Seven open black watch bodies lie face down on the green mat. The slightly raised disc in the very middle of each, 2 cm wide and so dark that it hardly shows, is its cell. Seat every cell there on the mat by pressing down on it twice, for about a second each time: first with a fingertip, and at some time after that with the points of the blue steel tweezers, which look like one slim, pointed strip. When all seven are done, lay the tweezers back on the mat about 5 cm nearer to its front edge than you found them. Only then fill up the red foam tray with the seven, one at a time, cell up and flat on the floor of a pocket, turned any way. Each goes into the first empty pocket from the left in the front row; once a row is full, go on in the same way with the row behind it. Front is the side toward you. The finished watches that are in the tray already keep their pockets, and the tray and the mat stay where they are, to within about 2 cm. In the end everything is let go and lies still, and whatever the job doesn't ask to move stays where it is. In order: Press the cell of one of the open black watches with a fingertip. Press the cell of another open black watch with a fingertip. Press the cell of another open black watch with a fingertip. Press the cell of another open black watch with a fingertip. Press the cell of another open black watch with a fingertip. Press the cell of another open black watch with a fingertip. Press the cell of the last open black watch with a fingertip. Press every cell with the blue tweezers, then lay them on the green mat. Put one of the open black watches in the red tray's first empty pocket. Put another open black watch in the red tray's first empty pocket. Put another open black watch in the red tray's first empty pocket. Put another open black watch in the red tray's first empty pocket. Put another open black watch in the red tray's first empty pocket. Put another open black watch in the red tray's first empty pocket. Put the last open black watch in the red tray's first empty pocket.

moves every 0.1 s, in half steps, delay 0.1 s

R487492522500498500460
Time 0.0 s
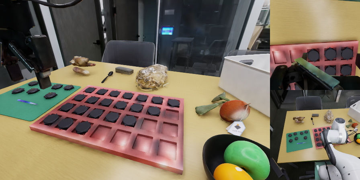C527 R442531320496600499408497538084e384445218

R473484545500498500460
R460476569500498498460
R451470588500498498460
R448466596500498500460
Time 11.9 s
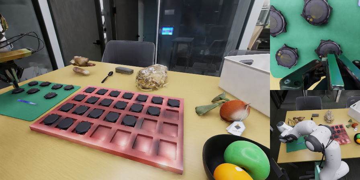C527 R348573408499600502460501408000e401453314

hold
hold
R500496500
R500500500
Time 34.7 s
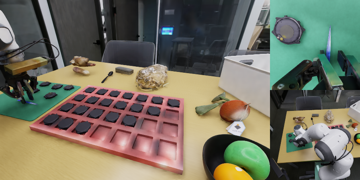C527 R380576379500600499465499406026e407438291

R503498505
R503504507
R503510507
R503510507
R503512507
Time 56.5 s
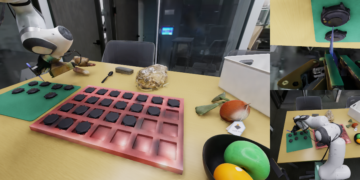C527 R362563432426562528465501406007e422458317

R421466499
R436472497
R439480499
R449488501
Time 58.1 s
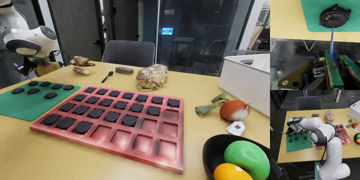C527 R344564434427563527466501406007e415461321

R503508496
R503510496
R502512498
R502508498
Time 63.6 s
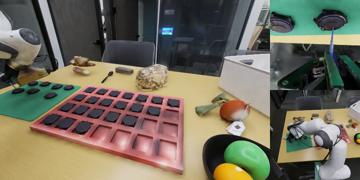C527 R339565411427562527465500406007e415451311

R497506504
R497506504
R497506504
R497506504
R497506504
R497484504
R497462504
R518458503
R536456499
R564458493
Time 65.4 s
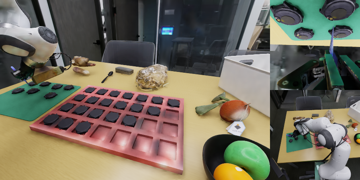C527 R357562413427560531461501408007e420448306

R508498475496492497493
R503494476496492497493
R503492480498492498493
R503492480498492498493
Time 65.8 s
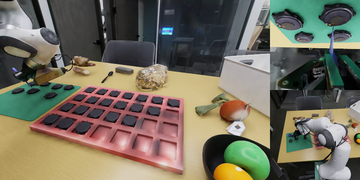C527 R358564412427561531461500408007e421448306

R503490482498492498493
R503494482498492498493
R504498484498494498493
R504504486
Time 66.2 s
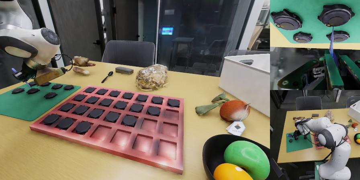C527 R358564411426561529463501407007e421448306

R502508488
R499510490
R499512494
R499510496
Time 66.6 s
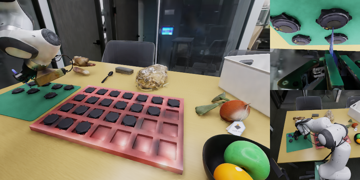C527 R359565410427561529464500407007e421448306

R499510496
R499510496
R499510496
R499508496
R499508496
R499508496
R501508496
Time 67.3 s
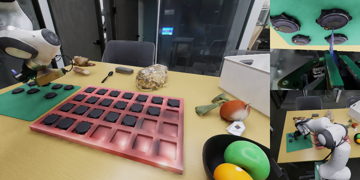C527 R359565410427562529464501407007e420448306

R501508496
R501508496
R501508496
R501508496
R501508496
R501508496
R501508496
R501508496
R501484496
R501462496
R505466479492498487493
R512470461486500472493
R520478434482502459493
R526482415483504453493
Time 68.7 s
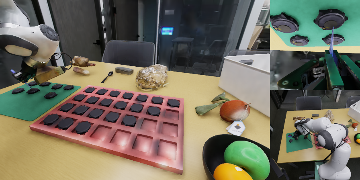C527 R360564408430567524467500406007e418446303

R527484425488506460493
R538490421490508460493
R544496417488508458493
R543500429491508462493
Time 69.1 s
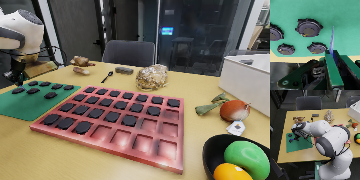C527 R362564396443580517468498405007e411440295

R543500427492508460493
R543502423492506458493
R538500433493506463493
R541502429493508463493
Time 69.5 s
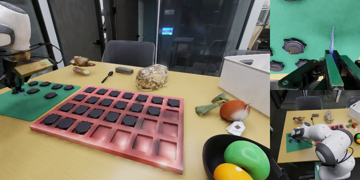C527 R368567385458590511468497405007e406436287

R543504427494508461493
R540504435495508463493
R535508440494506461493
R530508448494506461493
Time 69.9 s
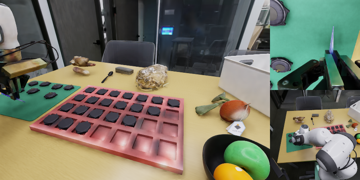C527 R373570374475597505467496406007e402434280

R522506461495506467493
R510512475497506477493
R502514488500504488493
R498516498503504494493
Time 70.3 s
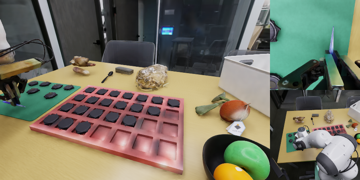C527 R377573368490600501467498406007e401434278

R493516505
R490516511504504499493
R490514515506504501493
R490508517506504501493
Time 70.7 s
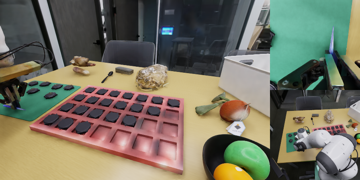C527 R378576366492600499467497406007e402434279

R489502519508504501493
R491498519508504501493
R493496519508504501493
R493502519508504501493
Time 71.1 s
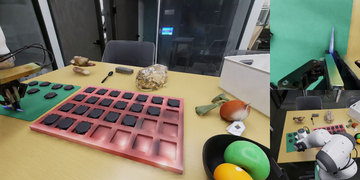C527 R378577366492600500467497406007e402434281

R494508513506504501493
R495512507
R495514505
R495510505
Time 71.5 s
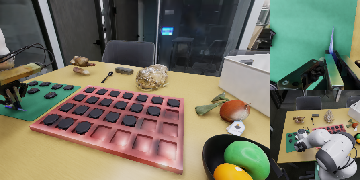C527 R377578367492600502466499406007e403434282

R497504506
R497502506
R497502506
R497502506
R497502506
R497502506
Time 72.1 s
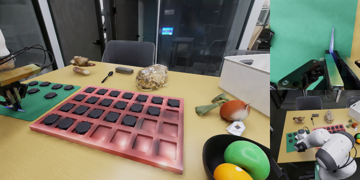C527 R377578367492600502465499406007e403435282

R497502506
R497498506
R497496506
R497496506502500500515
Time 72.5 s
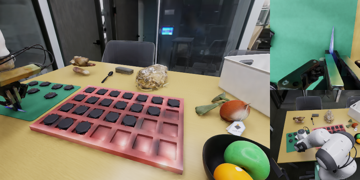C527 R377578367492600502465499406007e403435282

R500494502500500500515
R500494502500500500515
R500494500500500500507
R500468500
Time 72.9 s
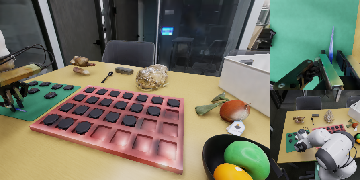C527 R377578368492600503465500406022e403435282

R498440500
R491436521498508498538
R482438540496514497538
R473450561494518497536
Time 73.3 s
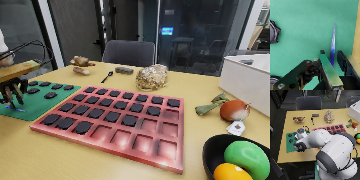C527 R376574370492600505463502407029e402434281

R469464574492520497527
R469478576490518497519
R464492582488518498511
R459500585488518498500
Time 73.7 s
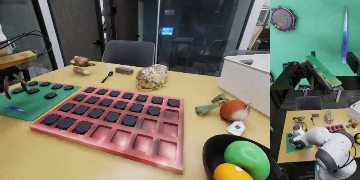C527 R373568380495600506454503411059e403435284

R458504581488518498500
R459504585488518498500
R461504589488520498500
R465504586490518497500
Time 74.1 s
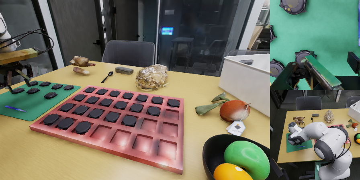C527 R368568392496600505446502416060e407440295

R465506588491518495500
R465508590489518494500
R468508584489516494500
R467514588489518492500
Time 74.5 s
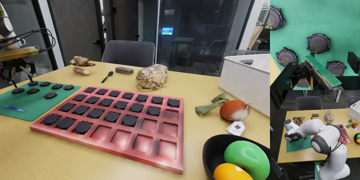C527 R363568405496600504439501421060e407446306

R467520588491518493500
R468522584491518493500
R469522574491512493500
R474520565491506493500
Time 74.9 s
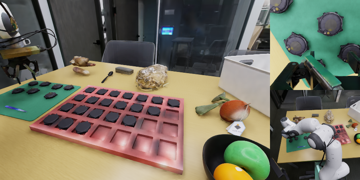C527 R358569417497600503432500427060e406455316

R480516554493502493500
R484512544493500493500
R490508529493500493500
R491508521493500493500
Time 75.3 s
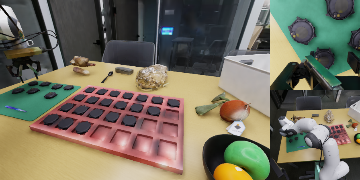C527 R355572425497600502430500428060e404462322

R491508517493498493500
R492508515493498493500
R492508513495498493500
R495512509495498493500
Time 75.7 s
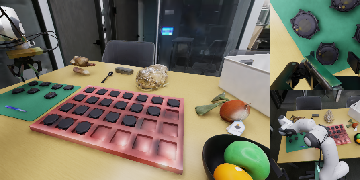C527 R354573428497600502430499429060e403465325

R495514505495498493500
R498512502493498493500
R498508500493498491500
R498504498495498491500
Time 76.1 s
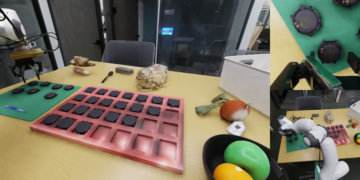C527 R353574430497600502430499429060e402467326

R499500496495498491500
R501500494495498493500
R501498492495498493500
R499500494495498493500
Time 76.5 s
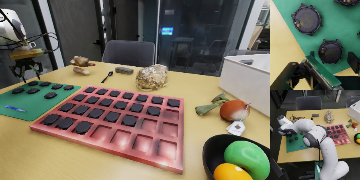C527 R353575430498600501430499429060e401468327

R499500496
hold
hold
hold
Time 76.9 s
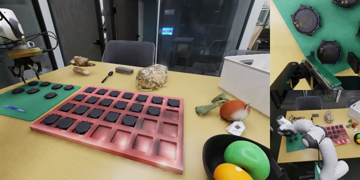C527 R353574430501600500431501428060e399468327

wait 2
R498498498
R498498498
R498498498
R498512498
R498528500499496504500
R498526500
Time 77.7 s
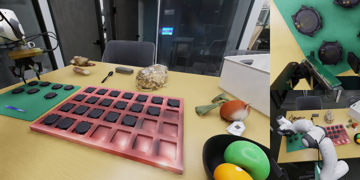C527 R353575430501600499430500428060e399469327

R498522502
R499512506
R499504510
R497500510
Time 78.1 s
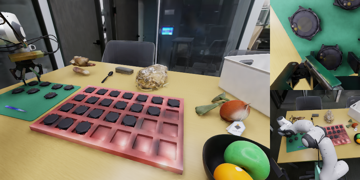C527 R354578429501600498431499427060e399470328

R497500510
R497502506502500502460
R498502502502500502460
R496502499500500502460
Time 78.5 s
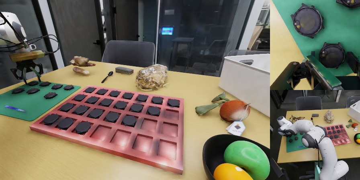C527 R354578430500600499432500427053e400470328

R498502498500500500460
R498502498500500500460
R498502498500500500460
R498502498500500500460
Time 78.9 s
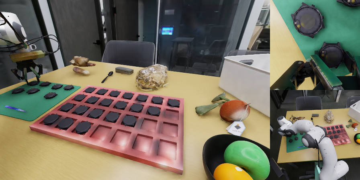C527 R354578430500600500432500427046e400470328

R498502498
R498502498
R498502498
R498502498
R498474498
R498446498
R519438481498510498490
R542432462499520496490
R569442439497526493490
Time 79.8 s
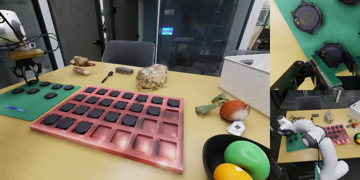C527 R353575431498600500430499428046e400468327

R588456420495528491490
R596464411495528491490
R575472426497522492490
R573476426499522492490
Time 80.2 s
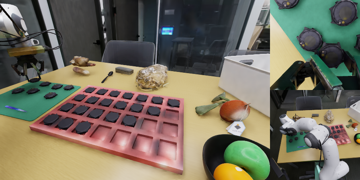C527 R362570424500600498423499436046e404461322

R574480424499522492490
R580482419499524492490
R569480431501520494490
R573478432501520494490
